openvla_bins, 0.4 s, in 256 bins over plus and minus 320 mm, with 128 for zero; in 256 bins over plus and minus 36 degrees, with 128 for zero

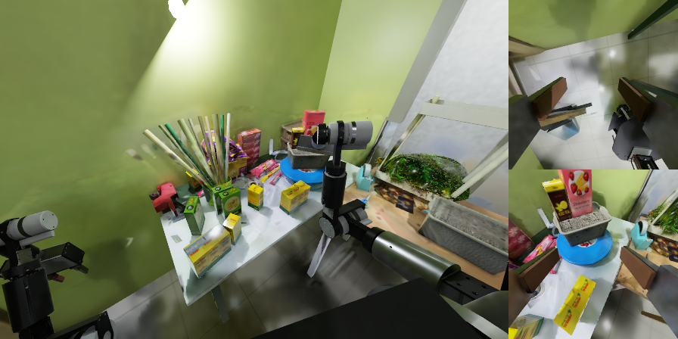R 267 -81 702, 31 4 95, 92 22 -31, 74. L -659 382 590, -6 74 67, 91 -23 34, 62. Base. Head -14 34. Camera 643, 0 -82 -57

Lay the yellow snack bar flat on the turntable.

128 128 128 128 128 128 255 128 128 128 128 128 128 212 136 126 133 128 128
